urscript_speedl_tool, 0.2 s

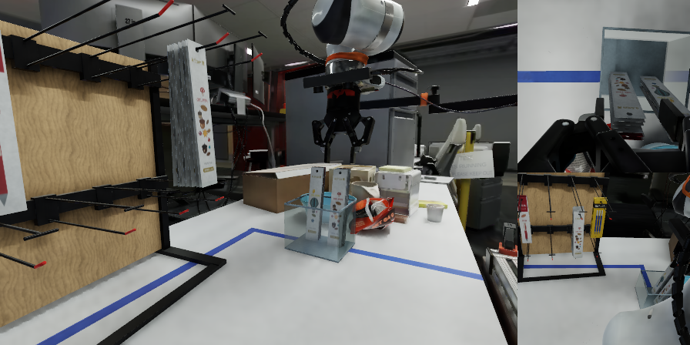R 187 57 607, -9 98 -16, -83 1 56, 53. Camera 267, 0 13 99, 100 2 0

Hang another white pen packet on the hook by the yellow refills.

speedl(in_tool([0.000, -0.002, 0.002, 0.00, 0.00, 0.00]), a=5)
rq_move(99)
